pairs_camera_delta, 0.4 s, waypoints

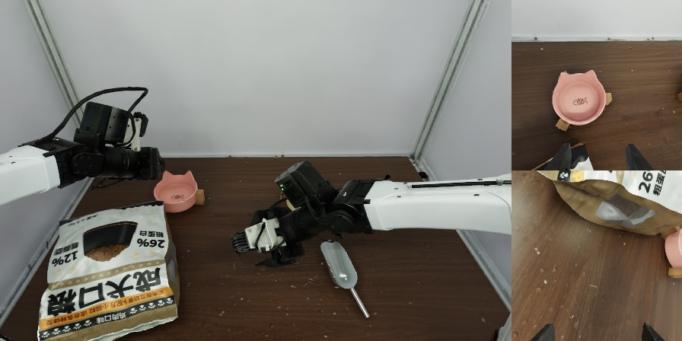R 1 158 642, -67 46 58, -30 -88 36, 68. L -239 -12 713, 22 2 98, 98 -2 -22, 44. Camera 669, 0 -78 -63

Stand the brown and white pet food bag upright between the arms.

R: position x=-44 y=-13 z=-41 rotation rx=+12.5 ry=-1.7 rz=+6.6 grip=+1 | L: position x=-8 y=-12 z=-19 rotation rx=+5.5 ry=+1.6 rz=-1.7 grip=-1
